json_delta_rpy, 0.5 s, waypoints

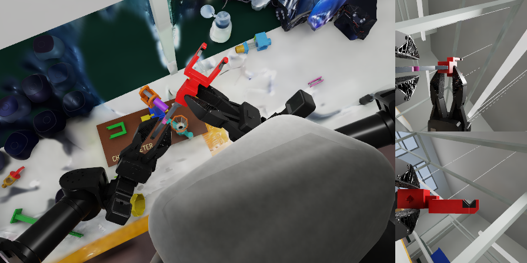R 317 -14 378, 62 67 41, 75 -36 -56, 30. L 298 64 298, 41 -72 56, -62 -67 -41, 24. Camera 145 34 873, 19 -7 -98, -34 -94 0

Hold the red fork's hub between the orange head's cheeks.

{"right": {"position": {"x": 0.0, "y": 0.1, "z": -0.3}, "grip": 0.00}, "left": {"position": {"x": 16.4, "y": -31.7, "z": 24.1}, "rotation": {"roll": -1.2, "pitch": 1.0, "yaw": -0.5}, "grip": 0.27}}
